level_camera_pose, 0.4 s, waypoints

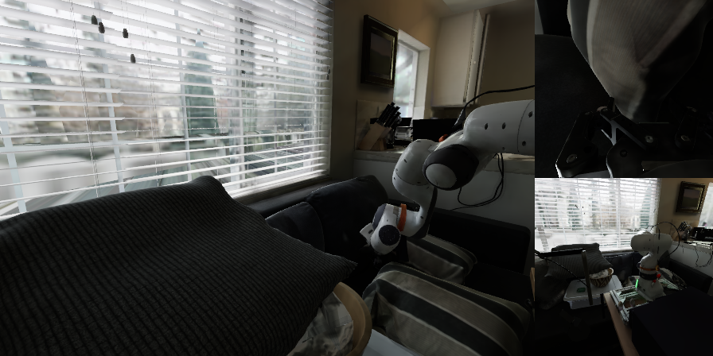R 482 587 1110, 20 60 78, -15 80 -58, 87. Camera 376, 0 20 98, 100 2 0
R621647528520560578485580442087

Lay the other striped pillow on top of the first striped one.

R626650533534555576485583447086
